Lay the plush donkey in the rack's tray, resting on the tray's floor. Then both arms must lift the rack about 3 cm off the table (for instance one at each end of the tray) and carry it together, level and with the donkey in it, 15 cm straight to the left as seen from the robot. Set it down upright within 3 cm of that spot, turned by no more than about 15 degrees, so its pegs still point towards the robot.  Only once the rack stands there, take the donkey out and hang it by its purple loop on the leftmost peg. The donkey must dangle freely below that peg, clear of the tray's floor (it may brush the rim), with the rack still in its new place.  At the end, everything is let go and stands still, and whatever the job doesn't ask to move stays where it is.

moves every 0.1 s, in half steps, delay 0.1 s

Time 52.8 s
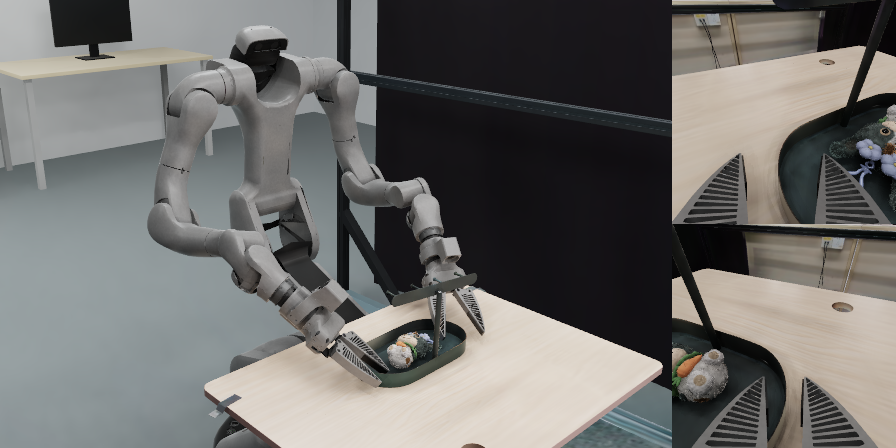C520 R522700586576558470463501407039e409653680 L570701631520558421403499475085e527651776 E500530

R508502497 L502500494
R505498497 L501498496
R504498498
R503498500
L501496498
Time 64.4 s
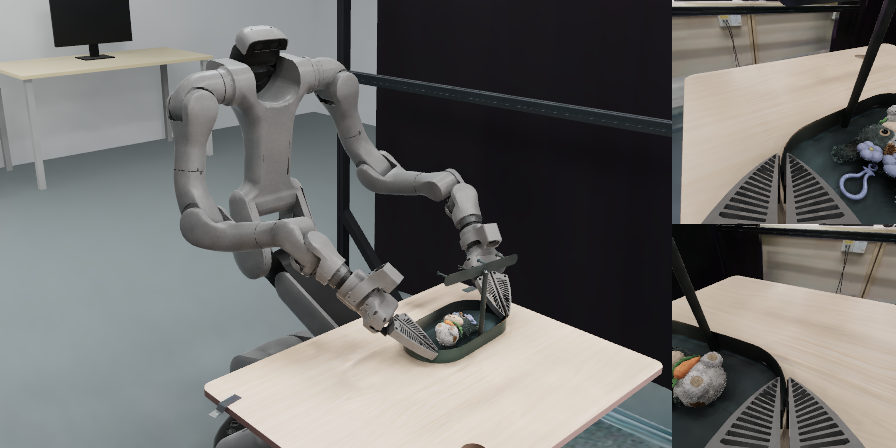C520 R552701609576557470463500407005e425654691 L599701655521557421404499474005e537644793 E500530

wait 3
R500502503502500501532 L500502500500500500533
R500502503502500501532 L500500500500500500533
R497496500500500500523 L501486508500502500525
R496490499 L500472516500504500505
R486478504 L495460525503508500500
R476468506 L487454528506512500500
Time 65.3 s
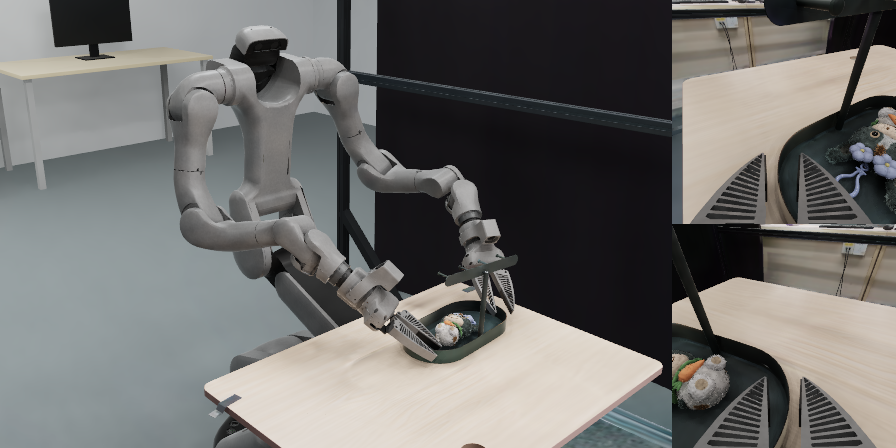C520 R552699610577557470464500407034e425655691 L597697656519557420403499477036e538643794 E500530

R465462501 L475468523511524499500
R456464502 L463486516513532500500
R446470499 L461492512513536498500
R439474498 L461492509513536498500
R457488498 L483490504507520498500
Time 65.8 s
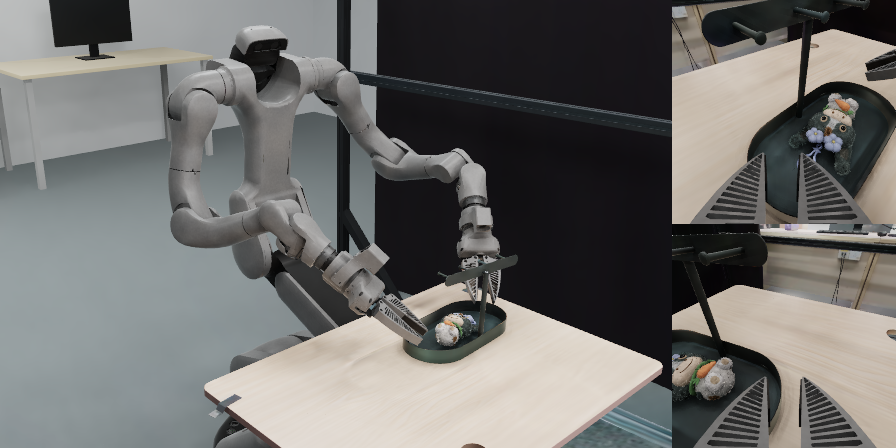C520 R543689610577557470463500407034e419655692 L586694660498565424400499502036e547634797 E500530

R464492499 L494490500505516497500
R462488499 L482498500507522498500
R459488496 L487494500505522497500
R472496499 L504492498503512497500
R487500500 L508502494503506497500
